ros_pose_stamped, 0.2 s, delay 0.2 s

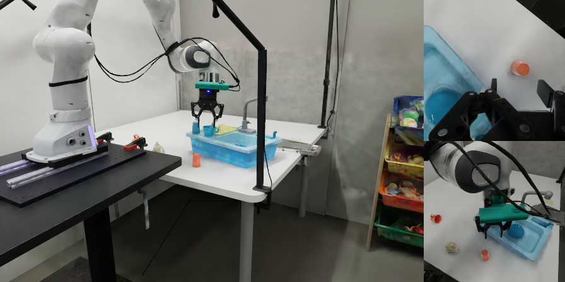R 434 -268 175, -22 -6 -97, -54 84 7, 61. Camera -643 -901 468, 84 47 -28, 49 -87 0
pose: {position: {x: 0.4343, y: -0.2676, z: 0.1747}, orientation: {x: 0.287, y: -0.951, z: -0.002, w: 0.114}}
gripper: {position: 0.0608}

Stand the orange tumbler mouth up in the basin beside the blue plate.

pose: {position: {x: 0.4020, y: -0.2384, z: 0.1031}, orientation: {x: 0.504, y: -0.825, z: 0.122, w: 0.224}}
gripper: {position: 0.0601}
